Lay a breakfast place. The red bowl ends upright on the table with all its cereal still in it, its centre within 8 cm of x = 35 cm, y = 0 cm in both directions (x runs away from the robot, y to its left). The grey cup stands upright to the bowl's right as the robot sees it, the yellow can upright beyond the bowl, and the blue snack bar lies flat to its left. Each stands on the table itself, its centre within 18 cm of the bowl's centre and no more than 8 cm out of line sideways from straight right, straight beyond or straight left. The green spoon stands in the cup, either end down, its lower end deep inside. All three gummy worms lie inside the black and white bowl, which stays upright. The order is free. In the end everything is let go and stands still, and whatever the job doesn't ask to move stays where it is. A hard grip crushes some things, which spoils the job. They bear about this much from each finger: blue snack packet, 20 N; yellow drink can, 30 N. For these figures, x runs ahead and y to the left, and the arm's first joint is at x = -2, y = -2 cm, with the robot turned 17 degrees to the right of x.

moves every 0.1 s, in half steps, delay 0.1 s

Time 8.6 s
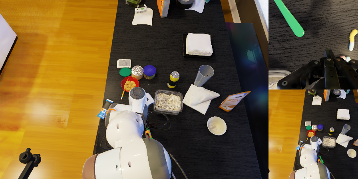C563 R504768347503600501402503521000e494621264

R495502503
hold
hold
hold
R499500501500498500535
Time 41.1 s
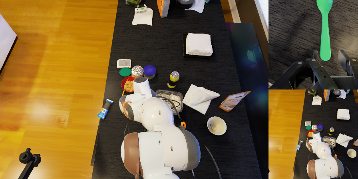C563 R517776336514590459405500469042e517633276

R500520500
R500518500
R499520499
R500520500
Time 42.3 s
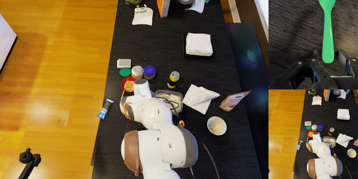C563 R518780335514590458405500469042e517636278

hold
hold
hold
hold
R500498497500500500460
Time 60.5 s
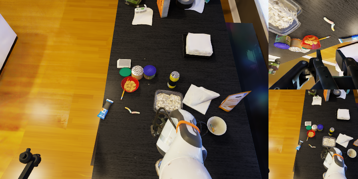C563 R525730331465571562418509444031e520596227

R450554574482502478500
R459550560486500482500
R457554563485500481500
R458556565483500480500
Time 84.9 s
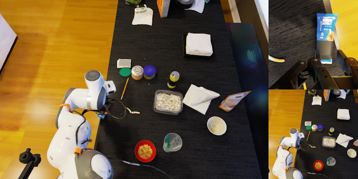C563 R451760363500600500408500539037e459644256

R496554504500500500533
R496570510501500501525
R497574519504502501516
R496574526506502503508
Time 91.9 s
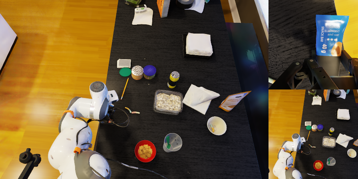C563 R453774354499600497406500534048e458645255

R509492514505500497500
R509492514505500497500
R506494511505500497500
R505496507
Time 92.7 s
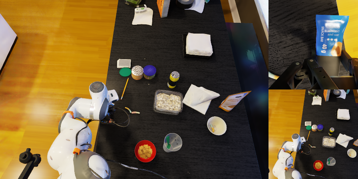C563 R454773355500600500406500533048e458645254

hold
R511498472500496500500
R524494446500492500500
R531492423500486500500
R535490407499484501500
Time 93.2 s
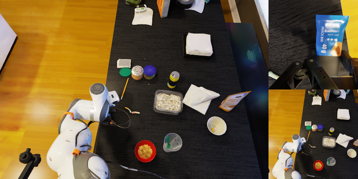C563 R456773352501600500405501532048e457643252

R536488400500484503500
R536486400499484504500
R534488402500486506500
R534488405500486506500
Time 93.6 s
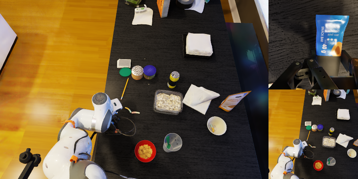C563 R462773339503600500403503524048e458635246

R532488408500486508500
R532490408500486508500
R530490409500486508500
R528492412503486508500
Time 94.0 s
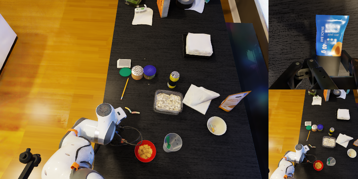C563 R468772326504600499401504517048e460628241

R525494412503488508500
R524496414503488508500
R524498417503488508500
R522506428503488508500
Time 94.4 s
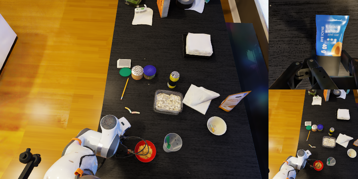C563 R475773310503600498400504508048e463621236

R517512440503490508500
R513514455505492507500
R510514471505494507500
R506512484505496507500
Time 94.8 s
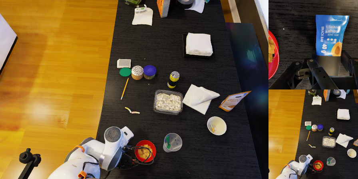C563 R478775299503600498400503502048e466618235

R501506496505498507500
R496508507505500507500
R494510516505502507500
R491514519505504507500
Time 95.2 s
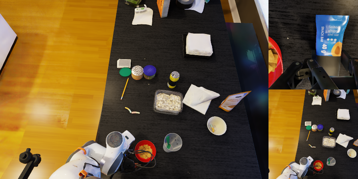C563 R480778294503600498400503498048e466618235

R493516523505504507500
R493520526506504505500
R493522529504504504500
R493520529506504503500
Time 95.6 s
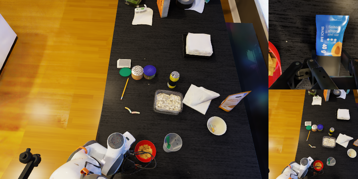C563 R480779293501600498400501497048e466619237

R495518530506504503500
R495516530506504503500
R496516529504504501500
R496514531504504501500
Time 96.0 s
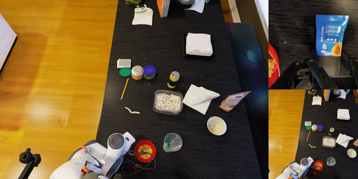C563 R480780293501600498400500497048e466619237

R496514531504504501500
R497514527
R500512518
R500508508
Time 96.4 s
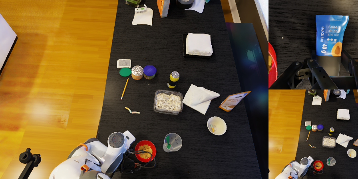C563 R479781295500600499400500499048e466620239

hold
hold
hold
hold
R500500497500500500512
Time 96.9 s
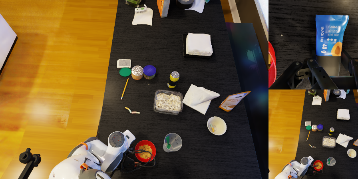C563 R479782297500600500400500499048e465621239

R500500497500500500512
R500498497500500500509
R500496500
R499474501
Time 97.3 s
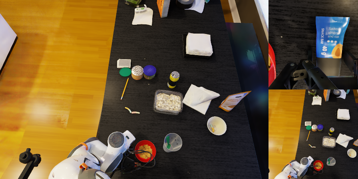C563 R479782296500600500400500499060e464622240

R500456500
R505440515500486500500
R509428526499470501500
R512432538497460503500
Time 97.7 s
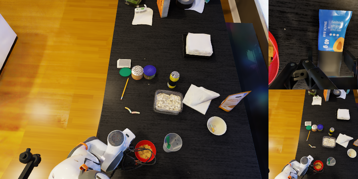C563 R480779300502600501400502494060e465621239

R515440540495454506500
R518452546493448505500
R520460553492446506500
R520468558492446506500
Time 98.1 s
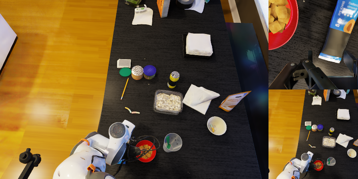C563 R483773308503600503404503471060e469617239

R522472563493446505500
R523474564492446503500
R525478565493444502500
R525482568493444502500
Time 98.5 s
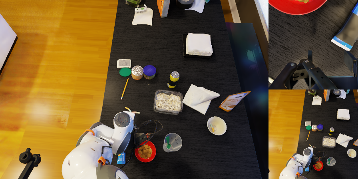C563 R486769319501600503415502447060e473617244

R528486568493444499500
R529490569493444499500
R528494568493444499500
R526496569493444499500
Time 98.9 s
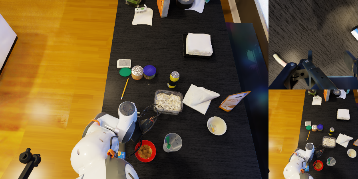C563 R490767330499600503433502426060e476619249

R526496569491444498500
R526496569493444496500
R525496571494444497500
R518498546494460497500
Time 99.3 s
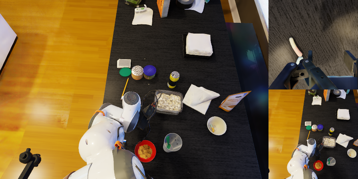C563 R494765342499600503456502410060e479622255

R518498543493464499500
R518498537491464498500
R515496537491464498500
R513496525493474496500
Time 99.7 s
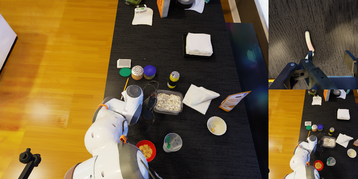C563 R497765350499600503474502403060e481625260

R511496521494478497500
R511498515494480497500
R509498514491480498500
R511496512491482498500
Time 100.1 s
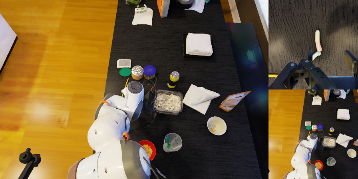C563 R498765354499600503484503401060e482626262

R512496513491484498500
R512496511493484499500
R512496511493484499500
R509496505494488497500
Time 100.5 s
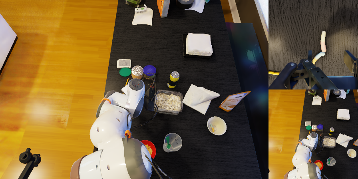C563 R499765357499600503492503400060e483628264

R508496500493492496500
R505496494493494496500
R502496491491496498500
R504496490491496498500
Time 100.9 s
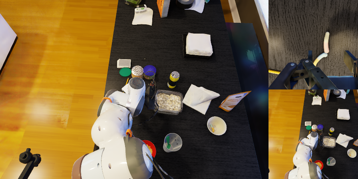C563 R500765359499600503495503400060e484628265

R504496490493498499500
R507496493
R504496496
R501496496
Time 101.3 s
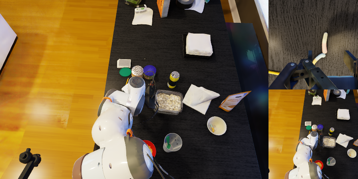C563 R500765358500600500497500400060e484629265

R500496497
R497496497
R497496497
R497496497
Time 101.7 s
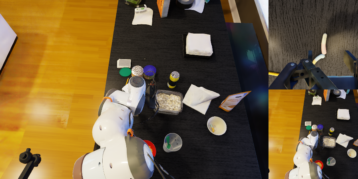C563 R501765358500600500497500400060e484629265

R497496497
R497496497
R497496497
R497496497
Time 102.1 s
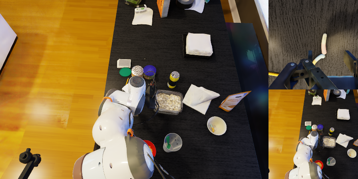C563 R500765358500600500496500400060e484628265

R497498497
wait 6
R499526499499500499475
R497546500499500499475
R497560503501500499478
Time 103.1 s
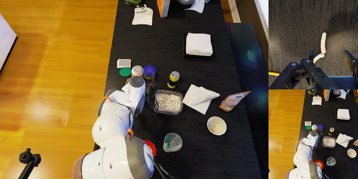C563 R500765358500600499496499400057e484628265

R502566510501502499487
R508566518
R508560524504504498500
R509552529506502500500
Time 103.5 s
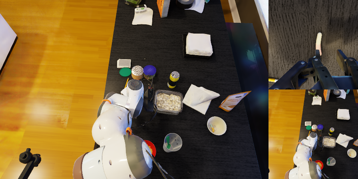C563 R499771354500600496497496400035e484631267

R506548532507502501500
R505544531507502501500
R505542531507502501500
R506542529507502501500
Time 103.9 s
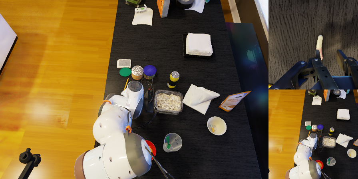C563 R499775354500600496496496400035e484633269

R506542529507502501500
R506536529507502501500
R506530529507500501500
R504526528507500501500
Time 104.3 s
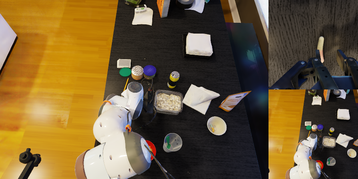C563 R499777355501600496496496400035e483635270

R506524527507500501500
R506524527507500501500
R506524527507500501500
R507522522
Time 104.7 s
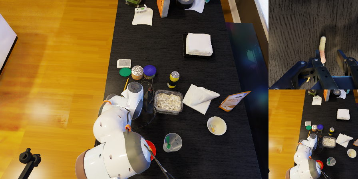C563 R499778356500600498495498400035e483636270

R505516515
R503508508
R499500504
R497496500
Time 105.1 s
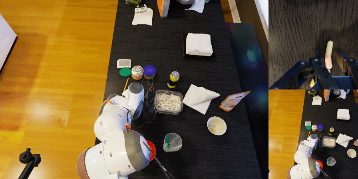C563 R500781358500600499495499400035e483639272

R497494497
R498494496
R498496496
R498496496
R498496496
R498496496
R498496496
R498496496
R498496496
R498496496
R498496496
R500496494
R500496494
R500498494
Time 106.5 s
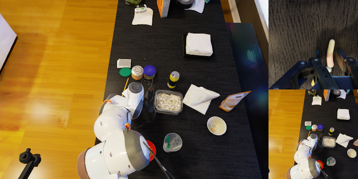C563 R500781359500600500496500400035e483639272

R501498496
hold
hold
hold
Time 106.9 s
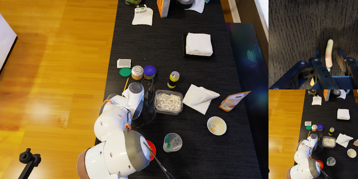C563 R500781358500600500496500400035e483639272

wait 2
R500500500500500500465
R500500500500500500465
R500500500500500500468
R500498500500500500477
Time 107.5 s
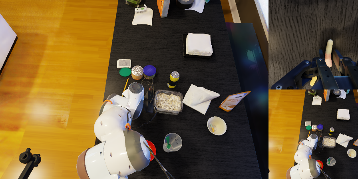C563 R500781358500600500496500400019e483638272

R500498500500500500486
R500498500500500500488
R500484500500500500488
R500470500500500500489
R537446485499506499490
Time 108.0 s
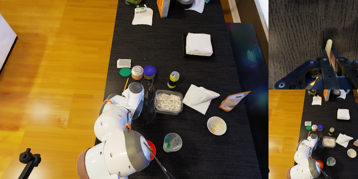C563 R500780358500600500496500400011e483638271

R576426469499514499490
R600432458497516497490
R603444450496516499490
R596458449497514500490
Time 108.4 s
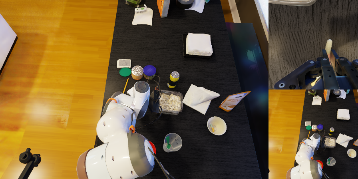C563 R507773357500600501491501400011e485633269

R570474461496510502490
R570478466497510500490
R576480469497512500490
R586478467500512500490
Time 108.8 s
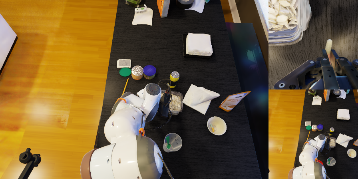C563 R520768350500600500483500401011e490627267

R572480476500510500490
R577480477500510500490
R580478480503512500490
R588478477503512500490
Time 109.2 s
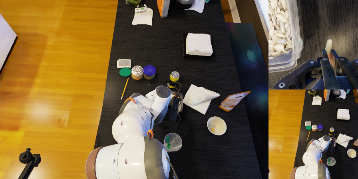C563 R530767345500600499478499402011e494624266

R574482483503510500490
R577480486503510500490
R580480489503512500490
R590478487503514500490
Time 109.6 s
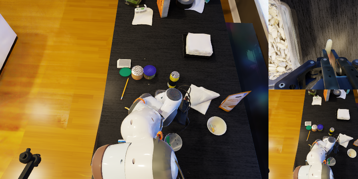C563 R542765341500600498473498404011e498622266

R575482492503512500490
R577480491501512501490
R580480491503512503490
R589478491503512503490
